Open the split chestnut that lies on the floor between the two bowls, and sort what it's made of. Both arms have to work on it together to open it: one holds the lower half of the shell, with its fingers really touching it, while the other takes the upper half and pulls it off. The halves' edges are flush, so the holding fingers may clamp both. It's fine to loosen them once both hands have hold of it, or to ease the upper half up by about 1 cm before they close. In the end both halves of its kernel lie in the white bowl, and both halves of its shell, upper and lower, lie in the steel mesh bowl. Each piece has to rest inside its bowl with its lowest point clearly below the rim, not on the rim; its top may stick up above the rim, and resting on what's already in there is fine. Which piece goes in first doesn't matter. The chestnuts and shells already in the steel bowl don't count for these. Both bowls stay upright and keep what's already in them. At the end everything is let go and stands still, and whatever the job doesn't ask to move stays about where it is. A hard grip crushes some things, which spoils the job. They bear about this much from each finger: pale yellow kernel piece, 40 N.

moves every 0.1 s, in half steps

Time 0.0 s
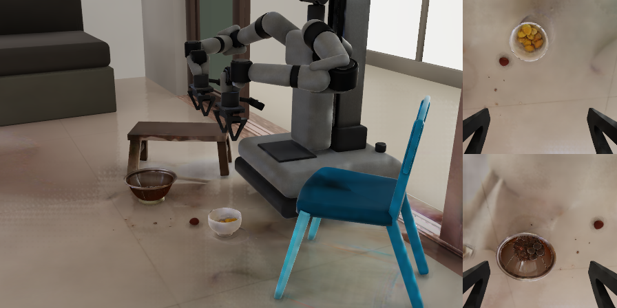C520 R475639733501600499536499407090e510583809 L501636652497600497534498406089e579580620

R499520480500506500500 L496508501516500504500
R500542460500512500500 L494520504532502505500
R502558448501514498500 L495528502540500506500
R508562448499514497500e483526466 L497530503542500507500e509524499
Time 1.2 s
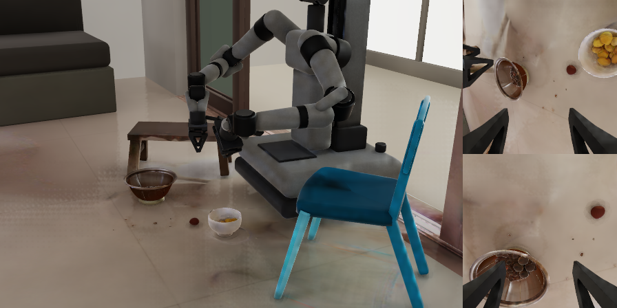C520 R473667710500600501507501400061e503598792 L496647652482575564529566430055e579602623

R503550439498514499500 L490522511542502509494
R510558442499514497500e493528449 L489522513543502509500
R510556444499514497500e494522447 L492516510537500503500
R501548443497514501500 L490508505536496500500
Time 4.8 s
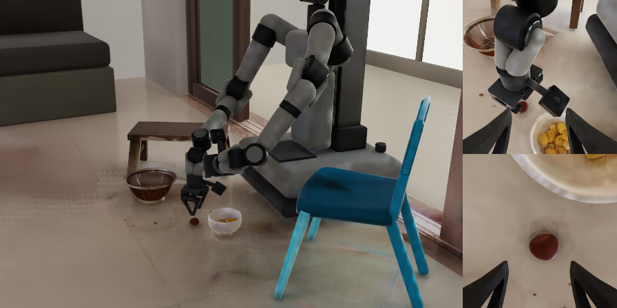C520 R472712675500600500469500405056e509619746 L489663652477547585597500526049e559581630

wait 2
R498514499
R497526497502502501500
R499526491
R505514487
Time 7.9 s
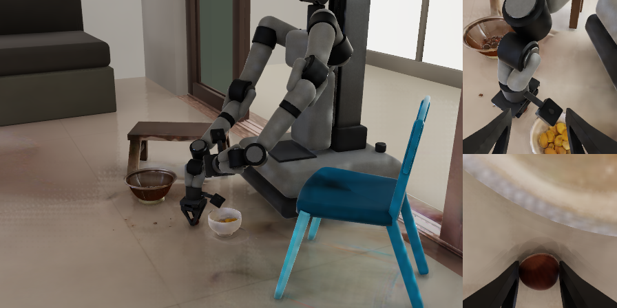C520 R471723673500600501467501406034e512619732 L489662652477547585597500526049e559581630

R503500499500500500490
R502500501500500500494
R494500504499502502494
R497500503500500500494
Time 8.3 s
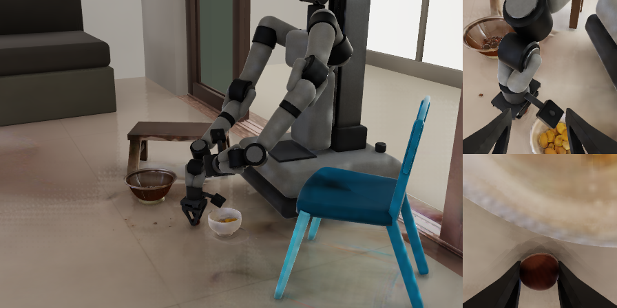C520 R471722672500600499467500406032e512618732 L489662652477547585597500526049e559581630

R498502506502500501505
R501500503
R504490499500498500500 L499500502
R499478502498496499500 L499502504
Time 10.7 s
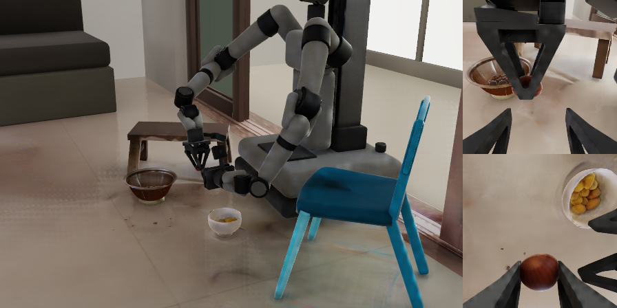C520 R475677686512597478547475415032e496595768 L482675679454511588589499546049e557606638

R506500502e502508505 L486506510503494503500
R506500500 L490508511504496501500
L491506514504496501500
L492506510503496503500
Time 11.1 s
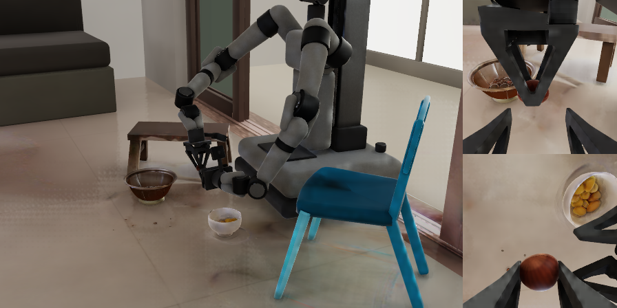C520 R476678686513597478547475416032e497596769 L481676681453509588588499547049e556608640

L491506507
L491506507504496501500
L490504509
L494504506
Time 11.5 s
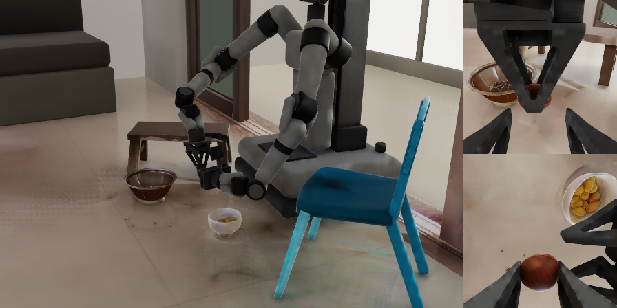C520 R476677686513597478547475416032e497596769 L479676683452506588588499548049e555609641

L496504499
L498506495
L498506495
L499504497
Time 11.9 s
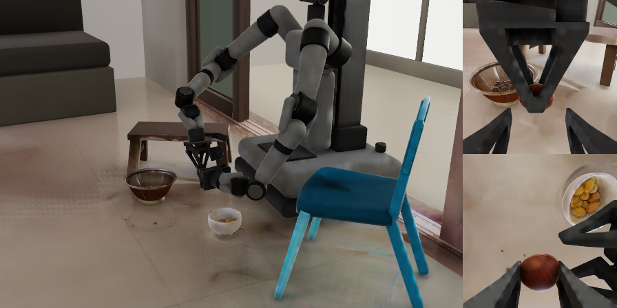C520 R476677686513597478547475416032e497596769 L479677683452506587588499548049e555610642

hold
hold
hold
hold
hold
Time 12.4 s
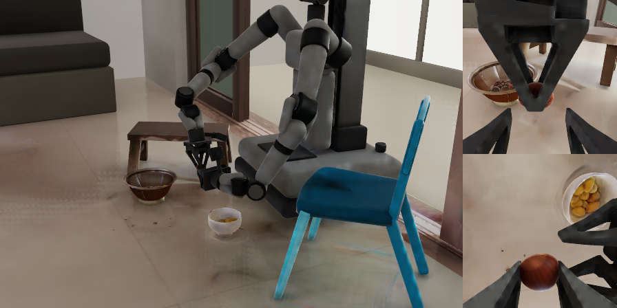C520 R476677686513597478547475416032e497596769 L479677683451506587587499549049e555610642

hold
L495502509503500503495
L489502517505500504495
L492502523506500502495
L500502519
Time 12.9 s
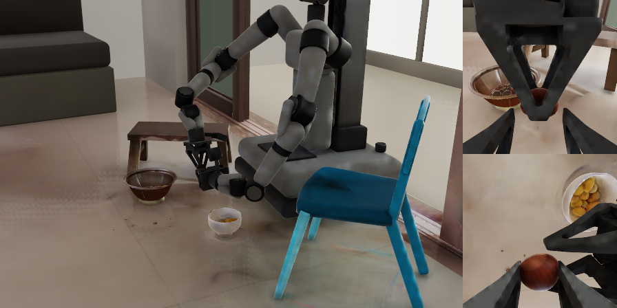C520 R476677686513597478547475416032e497596769 L477677685450503587587499550043e554612644

L497500509
L495502507501502503500
L494502511
L496502516
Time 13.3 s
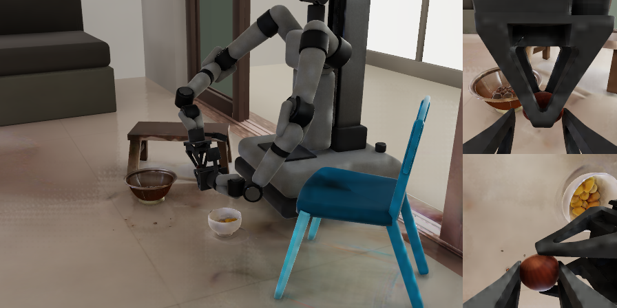C520 R476677686513597478547475416032e497596769 L475677686450502586586499550043e553613645

L498502518504502501500
L498502510
L504502506502502501495
L504500501500502500495
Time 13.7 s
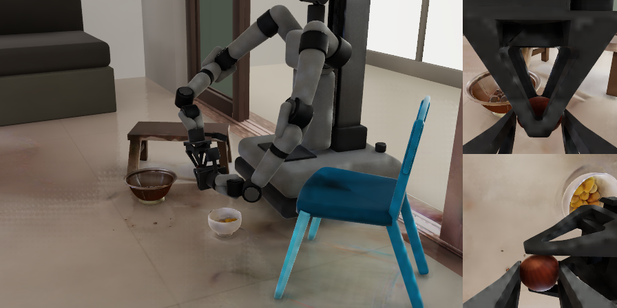C520 R476677686513597478547475416032e497596769 L475678689450500587587499550040e552615647

L503500499499502502495
L503500499499502502495
L502498501500502500495
L503500503500500500495
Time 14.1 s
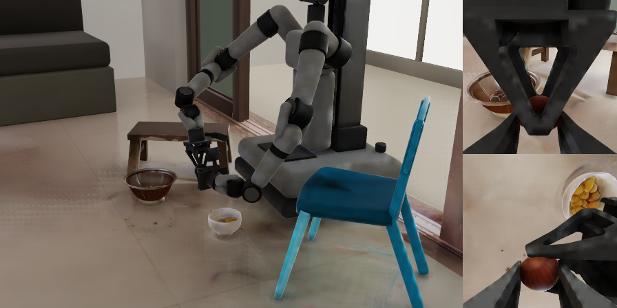C520 R476677686513597478547475416032e497596769 L475678688450500587587499550032e552615647

L500500500500500500495
L500498500500500500495
L502500501500500500495
L500498500500500500495
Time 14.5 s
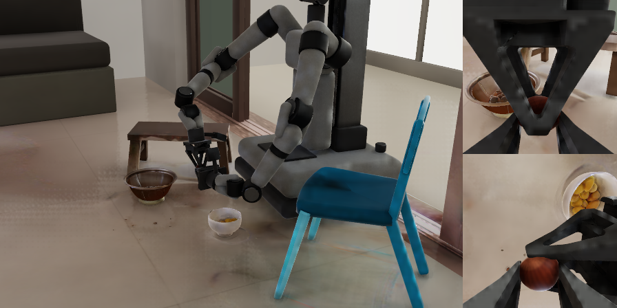C520 R476677686513597478547475416032e497596769 L475678688450500587587499550031e552615647

L499498502500500500508
hold
hold
hold
hold
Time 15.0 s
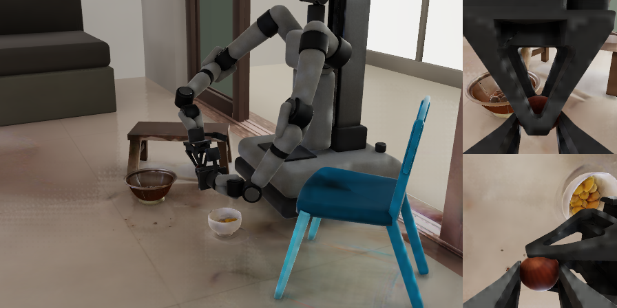C520 R476677686513597478547475416032e497596769 L475677688450500587587499550031e552615647

R498500499500500500514
R498500499500500500512
R499492502500500500508
R499486504
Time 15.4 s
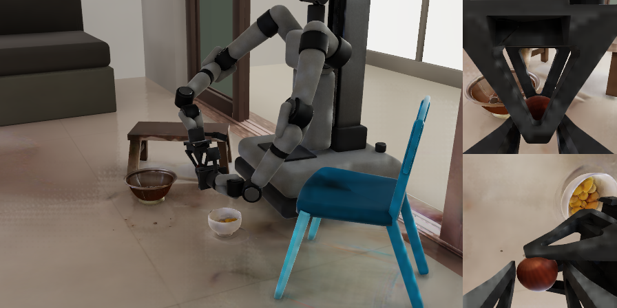C520 R477677686513597478547474416043e497596769 L475677689450500587587499550031e552615646

R497488503
R493492502
R496496501499500502475
R496496501499500502476
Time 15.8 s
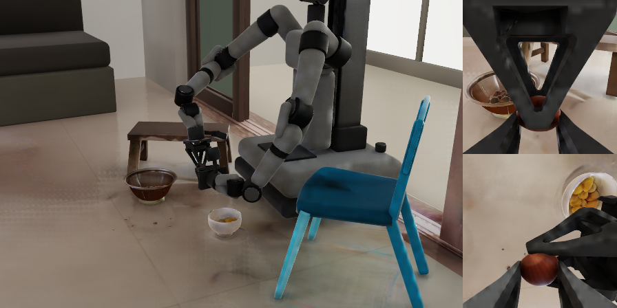C520 R476676687513597478547475416032e497595770 L475677689450500587587499550031e552615646

R498496499500500500487
R498496499500500500488
R498498499500500500488
hold
R499492502
R499486504
R497482503
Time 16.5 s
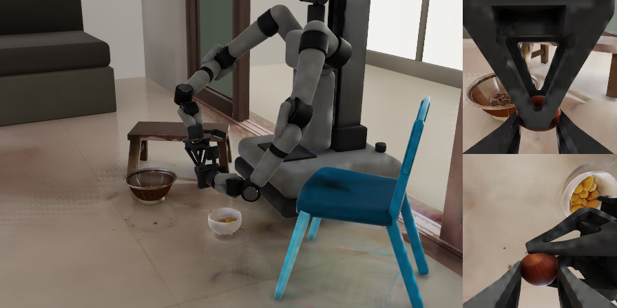C520 R476675687513597478547475415031e496594770 L474676689451499587587500549031e552615647

R498480499 L501504498
R499468502 L502506494
R499454504 L505508493
R500462500 L505514487
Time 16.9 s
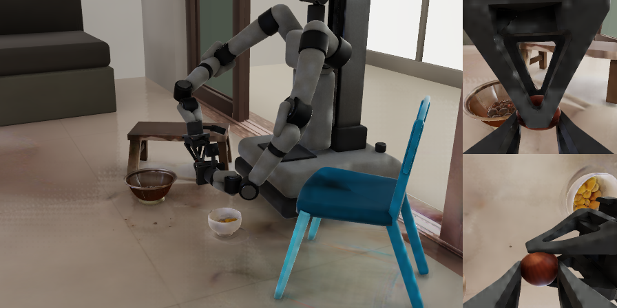C520 R475672690513597480546477414031e496592772 L474674692452496588588502548031e552614647

R502472490 L506524479496498492500
R504482489 L509530476495496492500
R499496496 L506510494499500497495
L499496504500502500495
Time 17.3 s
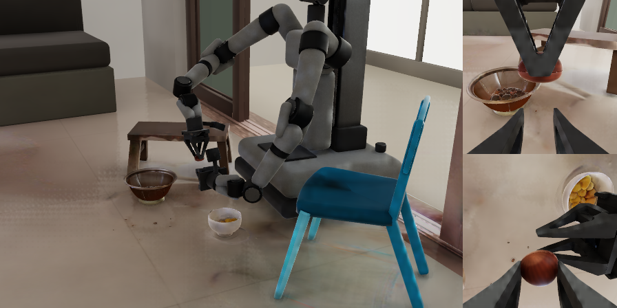C520 R475668689513597479547476415031e496590772 L475678688450501587587500550025e552615646

L498496506502502501495
L499498504
L501498504
hold
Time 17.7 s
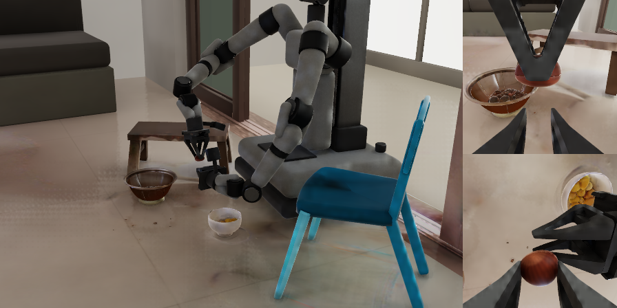C520 R475668689513597479547475415031e496590772 L475678688451501587587499549022e552615647

hold
hold
L500500500500500500524
L500500500500500500524
L500500500500500500515
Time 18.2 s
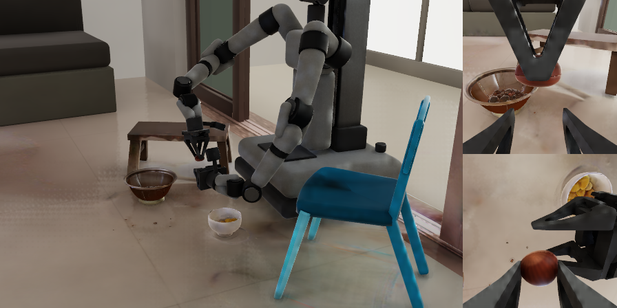C520 R475668689513597479547475415031e496590772 L475678688451501587587499549044e552615647

hold
hold
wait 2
L499486504
L497472509
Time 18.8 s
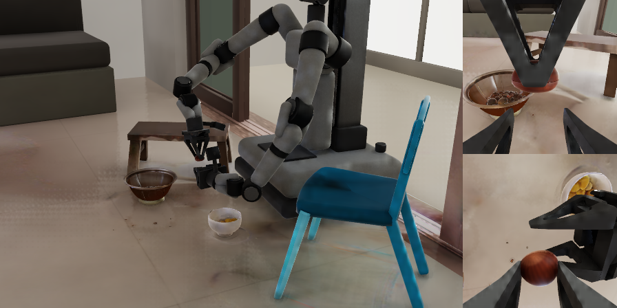C520 R475668689513597479547475415031e496590772 L475676690452499588588499548045e552614646

L491462507
L487460500
L493476495
L496492494
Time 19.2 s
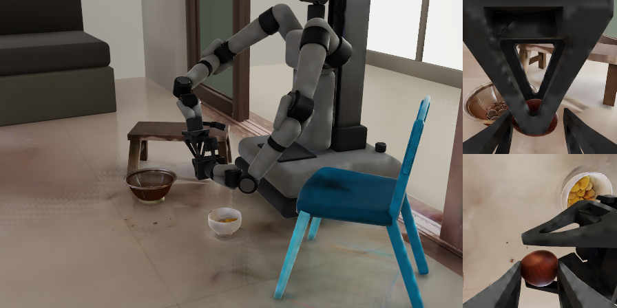C520 R475668689513597479547475415031e496590772 L474670692452499588588499548045e552609643

L498502493
L500504494
L500504494
L500504494
L499504496
hold
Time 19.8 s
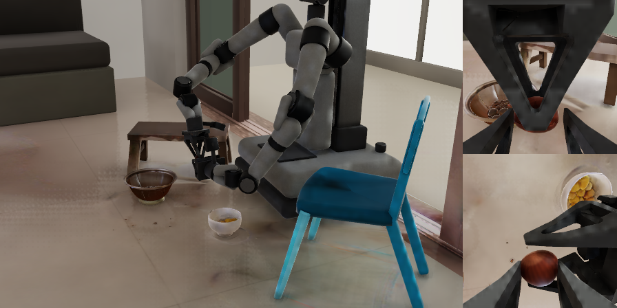C520 R475668689513597479547475415031e496590772 L474670691451500587587499549045e552609643

hold
L496498499500498500495
L496496499500498500495
L499496502500500500495
L498496499499502502495
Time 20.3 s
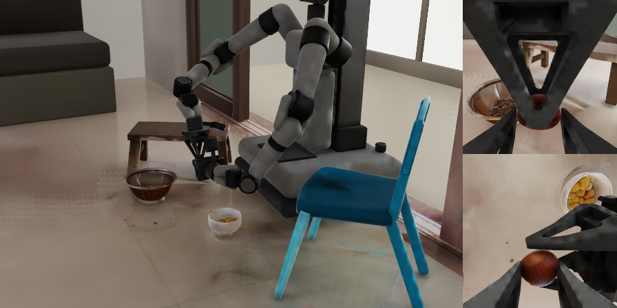C520 R475668689513597479547475415031e496590772 L474670691450500587587499550040e553609643

L497496501499502502495
L499498502500502500495
L499498502500500500495
L499498502500500500495
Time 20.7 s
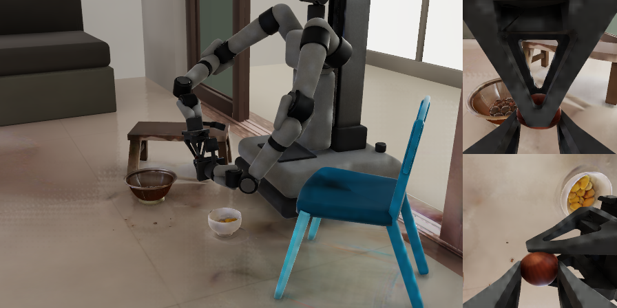C520 R475668689513597479547475415031e496590772 L473670691450500587587499550032e552609643

L499496502499502502495
L499496502499502502495
L498498499500500500495
L500498500500500500495
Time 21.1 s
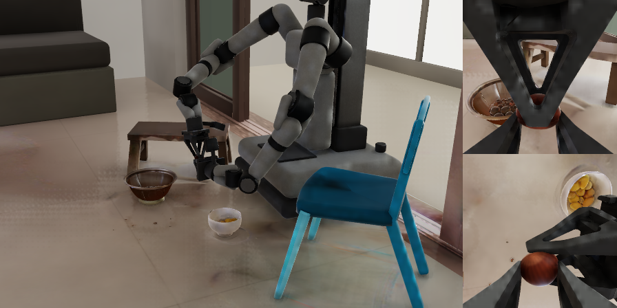C520 R475668689513597478547475415031e496590772 L473670691450500587587499550030e552609643

L500498500500500500508
hold
hold
hold
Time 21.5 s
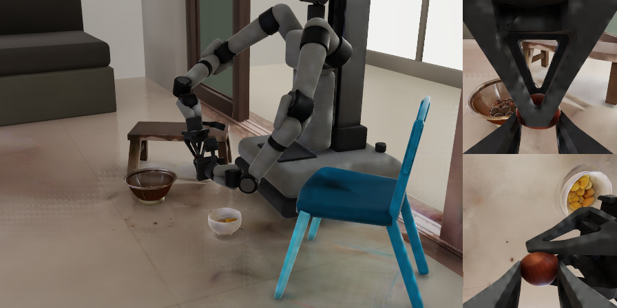C520 R475668689513597478547475415031e496590772 L473670691450500587587499550030e552608643

L499498502500500500514
L499500502500500500510
L500500500500500500506
L503506499
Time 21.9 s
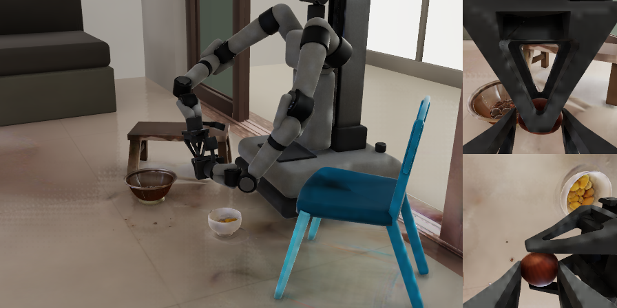C520 R475668689513597478547475415031e496590772 L473669691451500587587500549040e552608642

L503506499
L503504499
L502500501
L499496502
L499496502
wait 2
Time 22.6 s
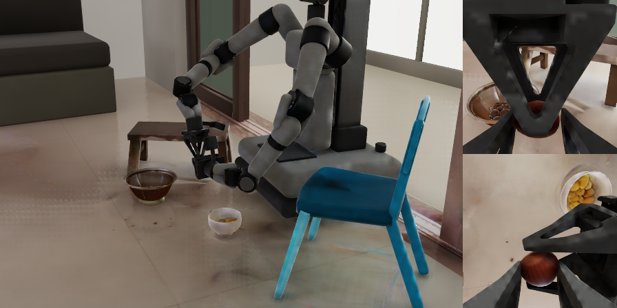C520 R475668689513597478547475415031e496590772 L473669691451500587587500549040e552608642

hold
hold
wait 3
L500500500500500500495
L500500500500500500495
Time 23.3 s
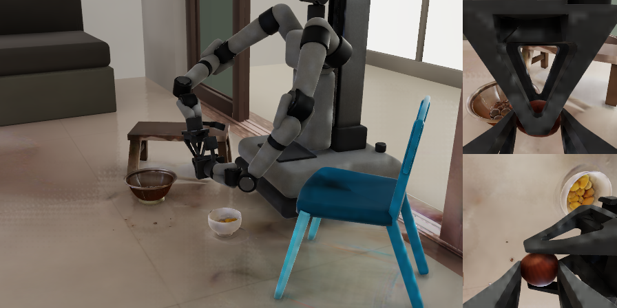C520 R475668689513597478547475415031e496590772 L473669691451500587587499549037e552608642

L500500500500500500495
L500500500500500500495
L500500500500500500495
L500500500500500500495
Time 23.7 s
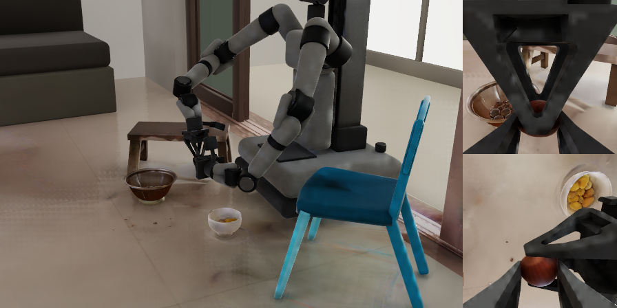C520 R475668689513597478547475415031e496590772 L473669691451500587587499549031e552608642

L500500500500500500495
L500500500500500500495
L500500500500500500495
L500500500500500500508
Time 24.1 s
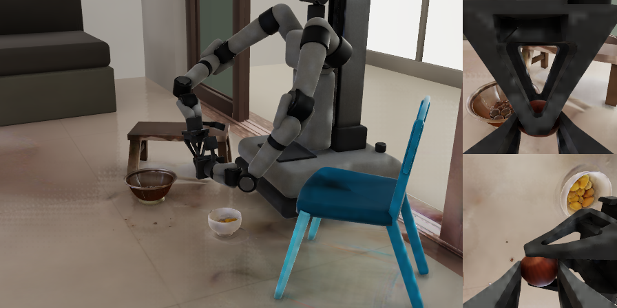C520 R475668689513597478547475415031e496590772 L473669691451500587587499549030e552608642

hold
hold
hold
R500500500500500500514
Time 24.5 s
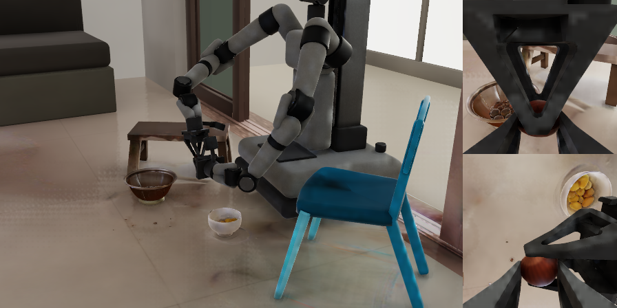C520 R475668689513597478547475415031e496590772 L473669691451500587587499549030e552608642

R500500500500500500511
R500500500500500500508
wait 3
R500496500
R499492502
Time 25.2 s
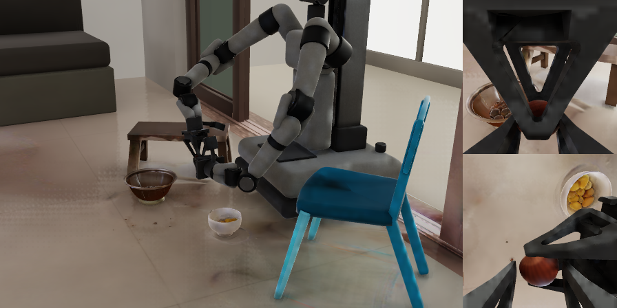C520 R475668689513597478547475416041e496590772 L473669691451500587587499549030e552608642

R500492500
R498494499
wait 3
R496500505
R495500509
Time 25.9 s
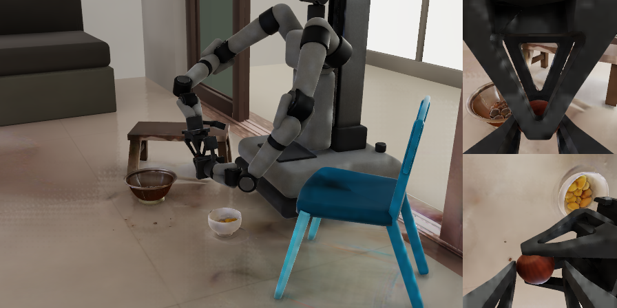C520 R475667688513597478548474416041e496590772 L473669691451500587587499549030e552608642

R495500507
R496500505
hold
hold
hold
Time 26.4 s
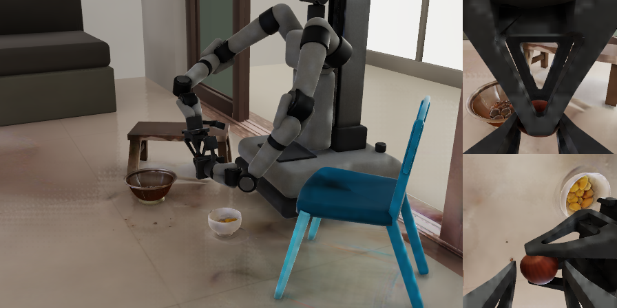C520 R475667689513597478548475416041e496589773 L473669691451500587587499549030e552608642

R499500502500500500477
R499500502500500500477
R499500502499500502488
R499500502500500500490
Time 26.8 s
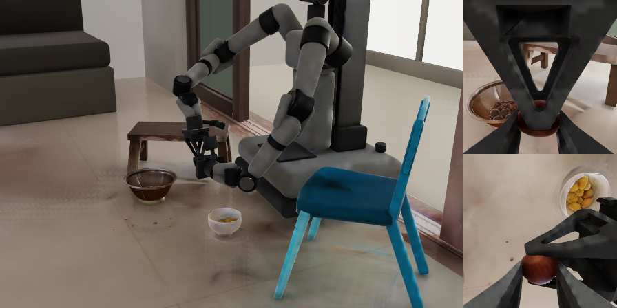C520 R475667689513597478547474416029e496589773 L473669691451500587587499549030e552608642

R499500502500500500490
R501502498500500500490
R500494500
R497488501
R497484503
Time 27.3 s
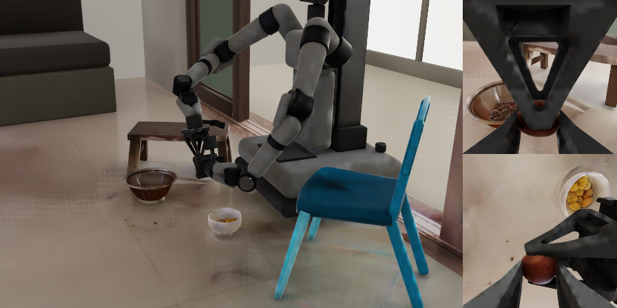C520 R475666689513597478547474416029e496589773 L473668692451500587587500549030e552607642

R496482505
R495468507 L501504498
R495454509 L504508495
R497462503 L503512491
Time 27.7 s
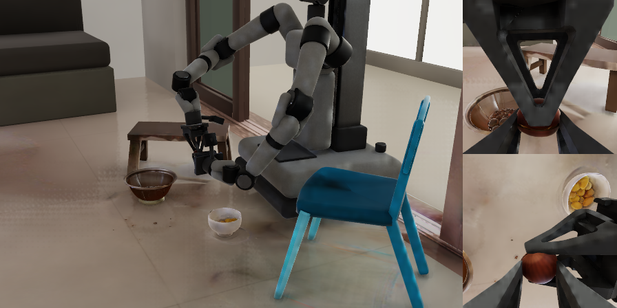C520 R474663692513597479547475415027e496586775 L472665694452497588588501548031e552607642

R499474496 L506520483496496494500
R500486494497500501494 L508522484496498494500
R500488494497500501494 L508522484496498494500
R500488494497500501494 L507520486498498495500
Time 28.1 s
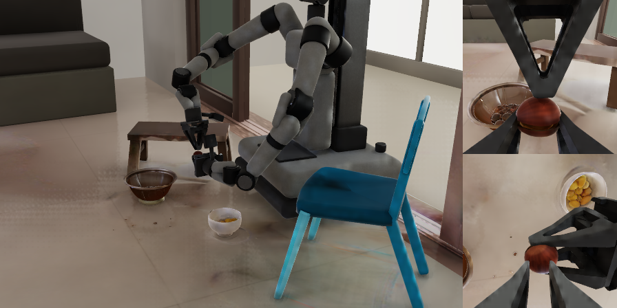C520 R474660691513597478547475416018e496585775 L472667691451500587587501549031e552607642

R499494496 L506510496
L502504505
L498500506
R500500500 L499498504
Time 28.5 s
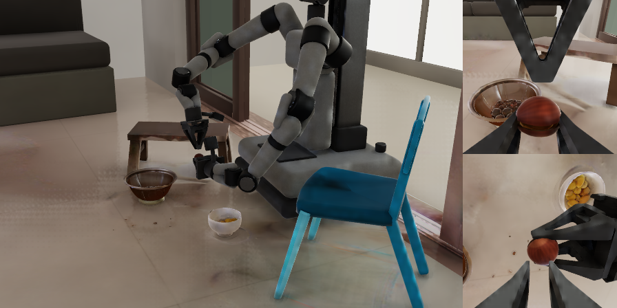C520 R474660691513597478548475416017e496585775 L473669690450500587587500550031e552607642

hold
hold
hold
hold
R500500500500500500529
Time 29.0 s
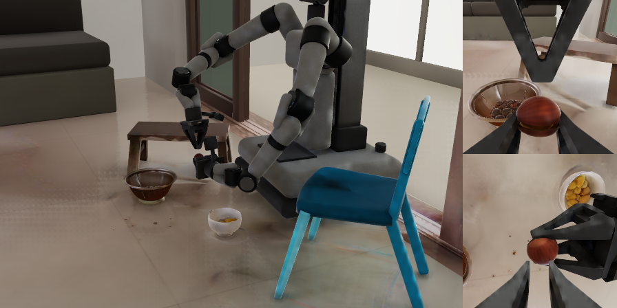C520 R474660691512597478547475416023e496584776 L473669691450500587587500550031e552608642

R500500500500500500529
R500500500500500500517
hold
hold
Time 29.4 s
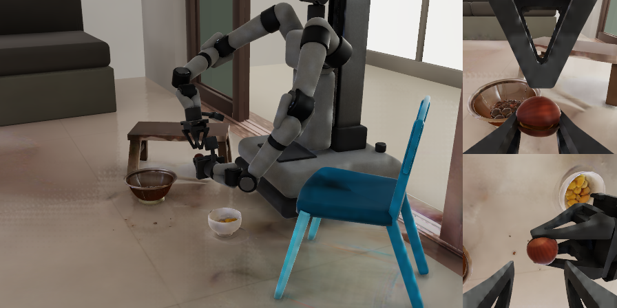C520 R474660691512597478547475416045e496584776 L473669691450500587587500550031e552608642

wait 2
R500510494
R502518490
R503518492
R505518493
R501516492
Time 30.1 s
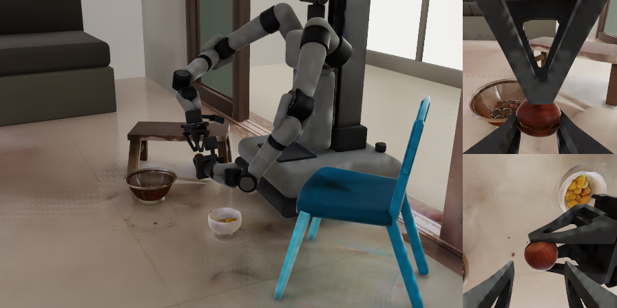C520 R474663690513597478547475416045e496586775 L473669691450500587587500550031e552608642

R503518491
R503516491
R501516492
R500516494
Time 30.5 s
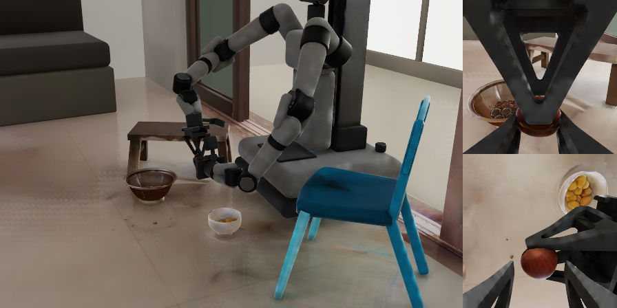C520 R475665689513597478547475416045e496588773 L473669691450500587587500550031e552608642

R501514496
R501508496
R499506497
R499504497
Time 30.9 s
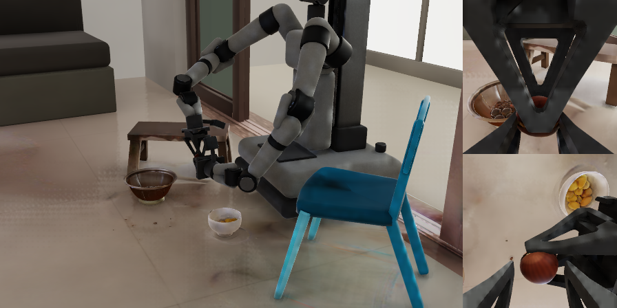C520 R475666689513597478547475416045e496589773 L473669691450500587587500550031e552608642

R499504497
R501504498
hold
hold
hold
